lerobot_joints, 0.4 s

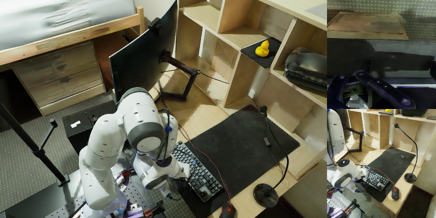R joints -12 22 -7 -169 -16 208 -4, 354 -74 7, 28 0 -96, 1 100 1, 88. Camera 13 -425 1139, 37 54 -75, 82 -57 0
{"j1.pos": -11.6, "j2.pos": 22.4, "j3.pos": -7.4, "j4.pos": -168.6, "j5.pos": -16.2, "j6.pos": 207.9, "j7.pos": -3.7, "grip.pos": 100}

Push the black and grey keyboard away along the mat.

{"j1.pos": -11.3, "j2.pos": 22.8, "j3.pos": -7.2, "j4.pos": -167.4, "j5.pos": -15.8, "j6.pos": 207.9, "j7.pos": -3.4, "grip.pos": 100}
